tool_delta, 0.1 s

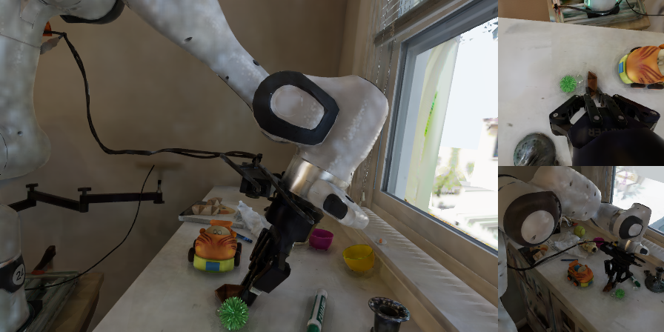R 19 249 399, -42 91 -2, -4 0 100, 21. Camera 266, 1 14 99, 100 -8 0

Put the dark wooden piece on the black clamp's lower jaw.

R500501498500500501480
